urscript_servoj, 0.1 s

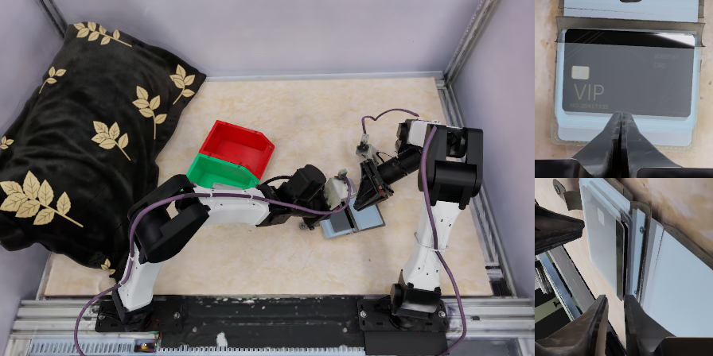R joints -9 127 80 -74 -48 -40, 275 -234 40, -23 80 -56, 15 -53 -83, 12. L joints -59 119 72 5 10 8, 246 -152 36, 23 -72 -66, -95 -31 1, 0. Camera -161 -34 953, 49 4 -87, 0 -100 -4
servoj([-0.1492, 2.2159, 1.3942, -1.2938, -0.8423, -0.6923]) # right
rq_move(218) # right
servoj([-1.0350, 2.0815, 1.2628, 0.0910, 0.1676, 0.1482]) # left
rq_move(255) # left

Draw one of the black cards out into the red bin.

servoj([-0.1262, 2.2393, 1.3703, -1.2404, -0.8853, -0.6607]) # right
servoj([-1.0365, 2.0901, 1.2335, 0.1318, 0.1682, 0.1479]) # left
